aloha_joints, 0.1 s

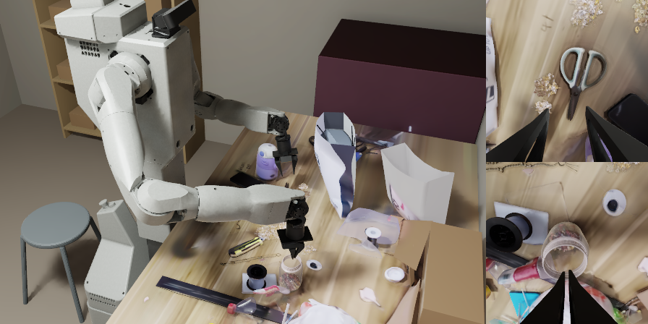R joints -57 -45 75 81 21 -5 77, 628 -250 144, 1 -1 -100, 87 50 0, 5. L joints -3 31 -11 -110 -47 40 79, 475 235 113, 24 -21 -95, -92 -36 -15, 46. Camera 884 -1454 1347, -28 78 -56, 94 34 0
[-0.059, 0.534, -0.198, -1.922, -0.825, 0.690, 1.374, 0.51, -0.994, -0.793, 1.307, 1.410, 0.369, -0.083, 1.345, 0.05]

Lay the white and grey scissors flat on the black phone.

[0.016, 0.568, -0.263, -1.848, -0.826, 0.629, 1.444, 0.51, -0.994, -0.793, 1.307, 1.410, 0.369, -0.083, 1.345, 0.05]
